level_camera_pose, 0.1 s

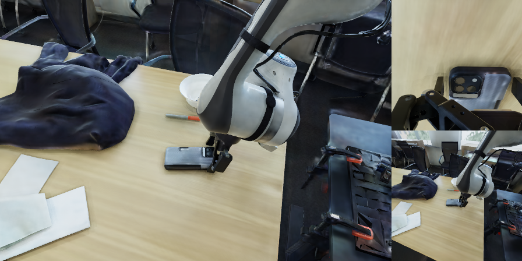R 38 572 397, -35 94 0, 1 1 -100, 88. Camera 578, 0 75 66, 100 0 0
R509643349465594500501501400088

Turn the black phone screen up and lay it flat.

R510643349466594500501501400088
